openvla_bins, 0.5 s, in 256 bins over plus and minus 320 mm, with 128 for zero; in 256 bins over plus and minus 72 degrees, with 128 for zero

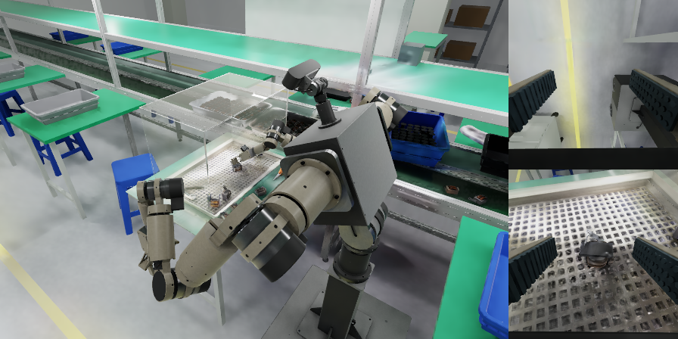R -82 -48 1555, -49 20 85, 77 -35 53, 74. L -300 319 1008, 2 84 55, 58 -46 68, 75. Camera 923, 0 -83 -56

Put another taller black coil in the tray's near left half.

127 131 132 128 129 128 253 128 128 128 128 128 128 254
